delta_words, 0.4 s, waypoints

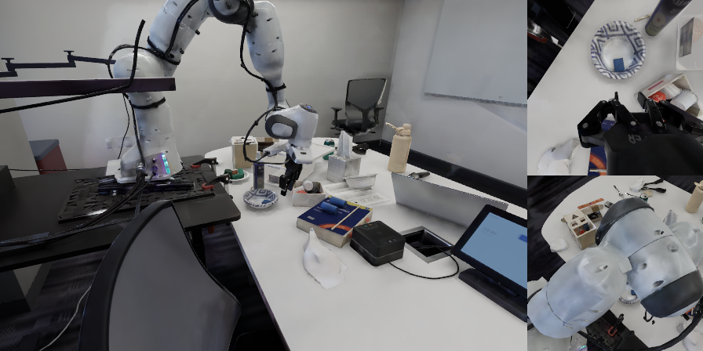R 93 492 1006, -18 97 14, 56 -2 83, 49. Camera 580, 0 39 92, 100 0 0

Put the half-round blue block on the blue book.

R left 70 up 7 away 29 tipnear 1 ccw 4 tipright 2 close 1
